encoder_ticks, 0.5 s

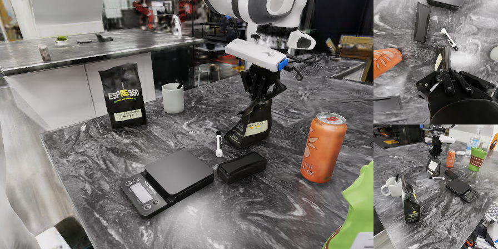R joints -11 13 -2 -100 11 111 -10, 613 -97 119, 2 17 -98, 14 98 17, 8. Camera 36 -367 388, 65 60 -47, 66 -75 -3
1926,2191,2024,909,2173,3315,1937,8

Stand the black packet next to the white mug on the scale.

1924,2180,2023,951,2170,3260,1946,0
